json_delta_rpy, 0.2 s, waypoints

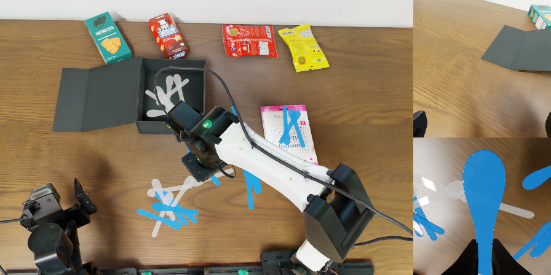R 243 -34 110, -1 -1 -100, 53 -85 0, 11. L 211 304 135, 89 25 -39, 30 -95 8, 90. Camera 31 45 924, 33 -10 -94, -11 -99 7

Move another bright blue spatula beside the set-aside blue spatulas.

{"right": {"position": {"x": 31.9, "y": -28.3, "z": -3.2}, "rotation": {"roll": -0.4, "pitch": 0.5, "yaw": 0.0}, "grip": 0.00}, "left": {"position": {"x": 0.0, "y": 0.0, "z": 0.1}}}
